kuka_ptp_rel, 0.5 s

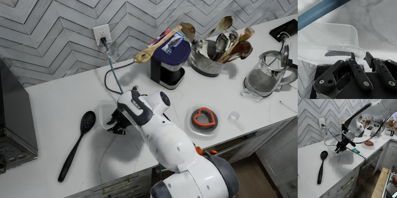R joints 0 4 -4 -131 68 131 -126, 571 90 63, 29 65 -70, -94 34 -7, 32. Camera 68 146 1138, 44 -23 -87, -46 -89 0

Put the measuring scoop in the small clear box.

PTP_REL {A1 -0.46, A2 -4.58, A3 -1.07, A4 0.19, A5 -5.01, A6 -2.77, A7 5.93}
GRIP(31.6)
